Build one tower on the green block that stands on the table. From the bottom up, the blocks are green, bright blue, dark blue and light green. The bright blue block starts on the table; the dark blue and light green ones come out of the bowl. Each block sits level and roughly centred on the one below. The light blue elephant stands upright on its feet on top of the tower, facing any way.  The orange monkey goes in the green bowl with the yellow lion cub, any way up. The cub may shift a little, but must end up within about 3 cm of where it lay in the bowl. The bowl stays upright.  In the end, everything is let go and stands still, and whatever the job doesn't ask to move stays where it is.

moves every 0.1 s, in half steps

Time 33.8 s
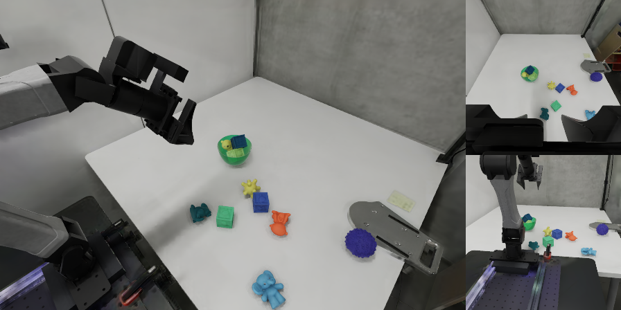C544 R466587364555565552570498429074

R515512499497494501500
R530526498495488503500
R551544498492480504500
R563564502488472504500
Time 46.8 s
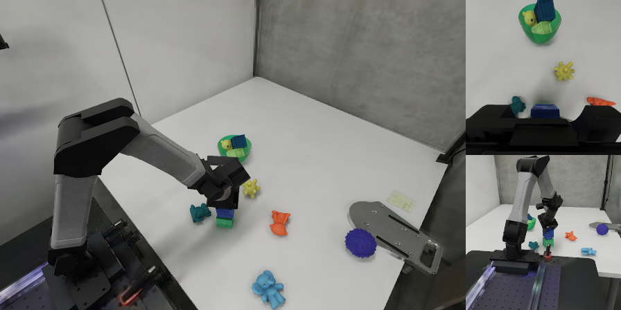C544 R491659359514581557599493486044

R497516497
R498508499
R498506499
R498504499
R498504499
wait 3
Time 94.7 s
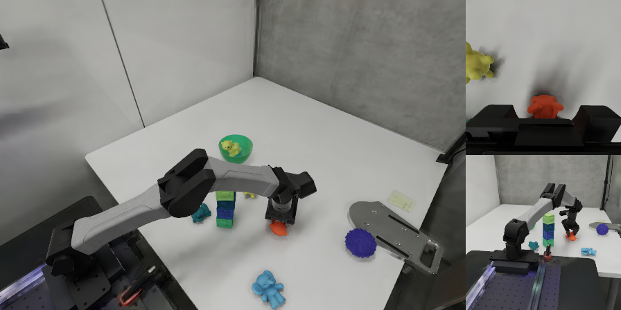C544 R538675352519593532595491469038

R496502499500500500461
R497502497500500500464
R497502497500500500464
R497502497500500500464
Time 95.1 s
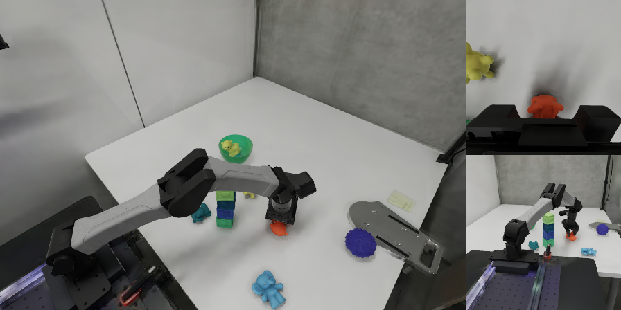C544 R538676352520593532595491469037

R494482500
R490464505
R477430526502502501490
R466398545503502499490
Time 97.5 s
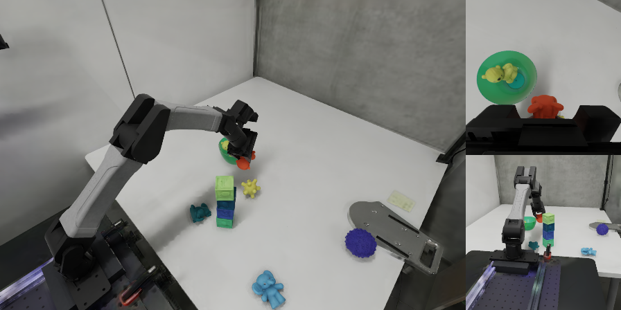C544 R508651407540583540587480454036

R489454583518514485490
R490458587518514483490
R495466577515512486490
R492484567512510489490
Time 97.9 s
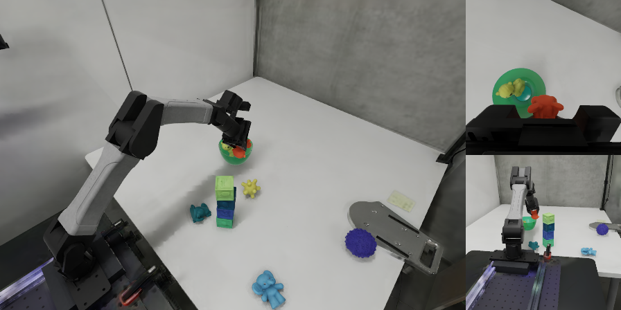C544 R505647419547577544583478450036

R492496554509510492490
R494500544506510494490
R497496539506510494490
R498488537508508494490
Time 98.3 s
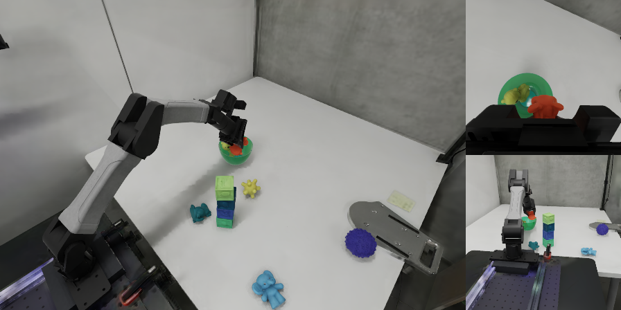C544 R502649424550575543581476447036

R499484534508508494490
R502482532508506494490
R502484530508506494490
R502488530508504496490
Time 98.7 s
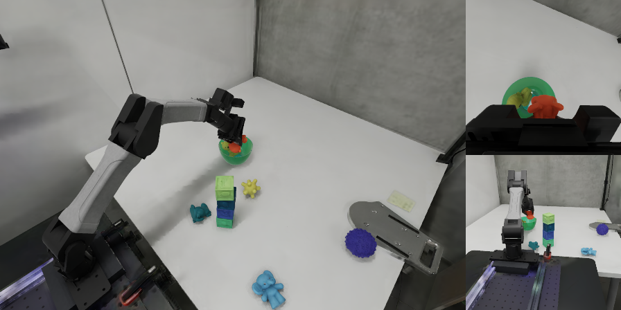C544 R502649428552574543580476445036

R499490529506504496490
R500490525506504496490
R500488519505502497490
R503486516
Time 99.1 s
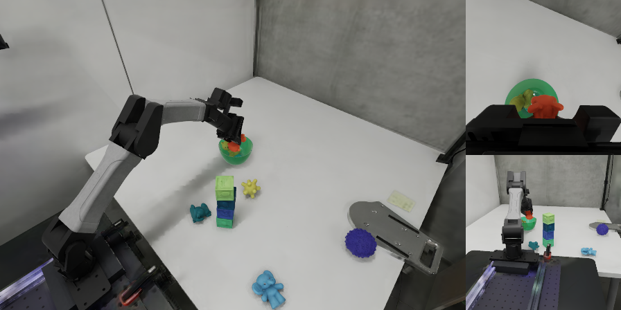C544 R501649430553573543579476444036

R506486513
R506486513
R506486513
R505488510
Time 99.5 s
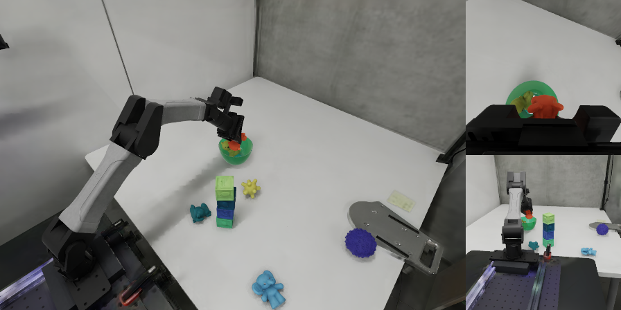C544 R501648431554572544579476443036

R503492505
hold
R499504497
R499504497
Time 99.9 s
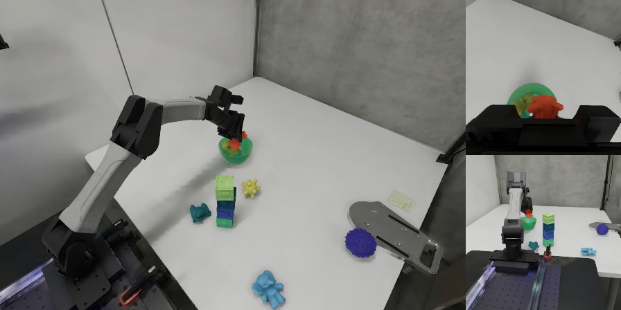C544 R502647431554571545579476443036

R499504497
hold
hold
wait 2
R501516503
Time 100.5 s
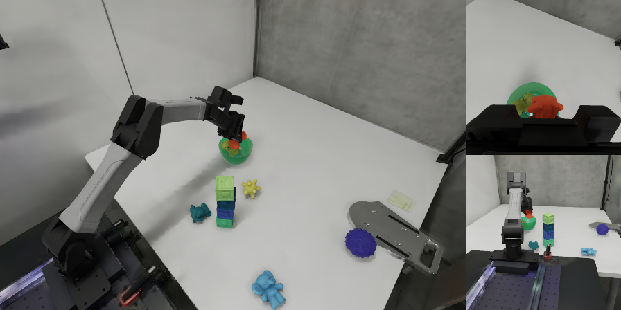C544 R502648431554571545579476443036

R503534509499498502490
R508558513499498504490
R509570511
R508570509498496506490
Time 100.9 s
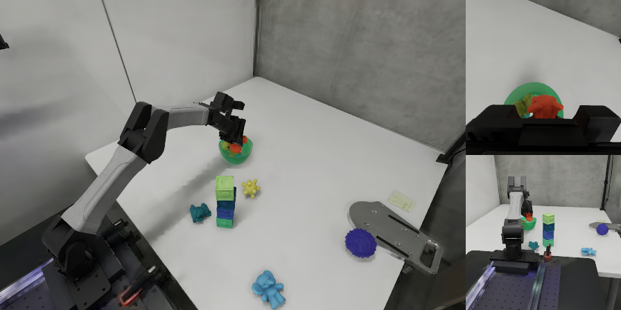C544 R503656433553573544579476443036

R504546508
R507528511
R507514511
R509512511504496499490
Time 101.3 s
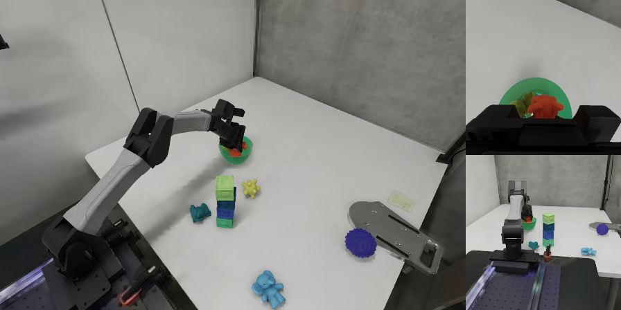C544 R502663433551574543580477444036

R509516510
R510518508
R509514505
R509510505
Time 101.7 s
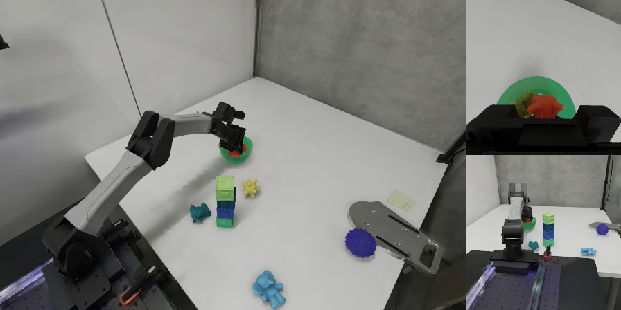C544 R502666434551575543580477445036

R511508506505498497490
R513508506507498498490
R513508506507498498490
R511510504
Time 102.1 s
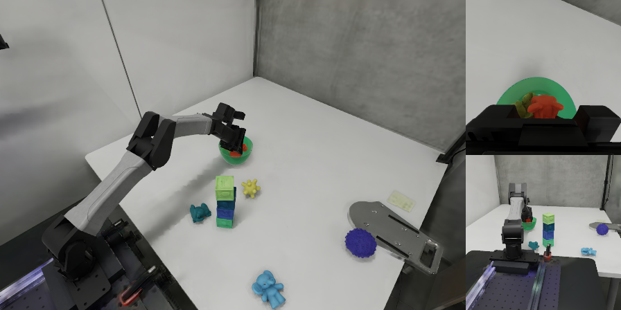C544 R503667434551574544580477444036

R510508501
R508506501
R508504501
R508504501
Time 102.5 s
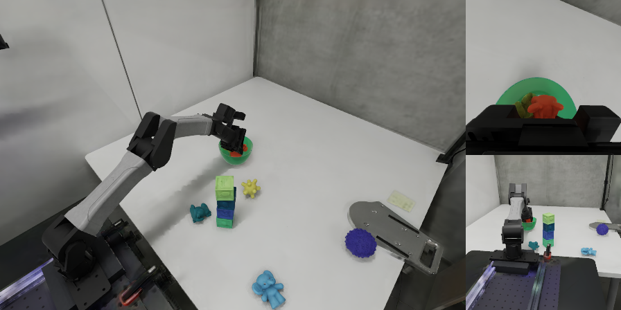C544 R503667435551573545580478444036

R506504500
R503506497
R499508497
R495510496
